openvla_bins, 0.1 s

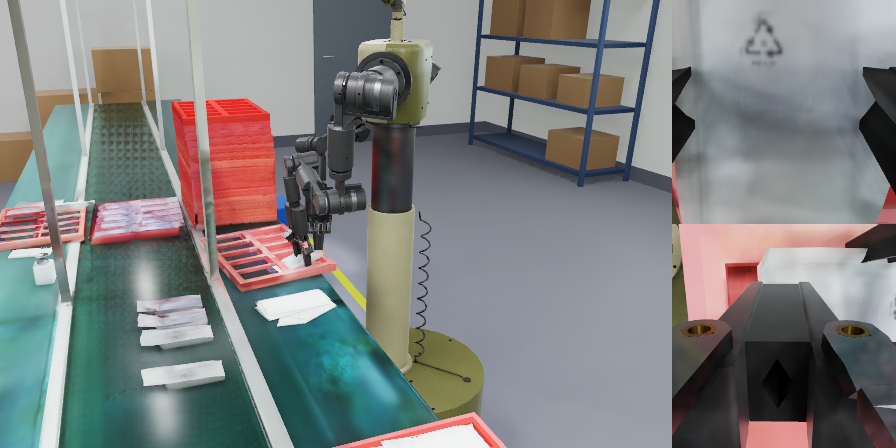R -60 74 2032, -2 100 6, -89 1 -46, 0. L -112 122 2027, 11 91 41, -49 -30 82, 59. Base. Camera 849, 0 -94 -34

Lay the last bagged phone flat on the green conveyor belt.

128 128 128 128 128 128 0 128 128 127 128 128 127 154 128 128 128
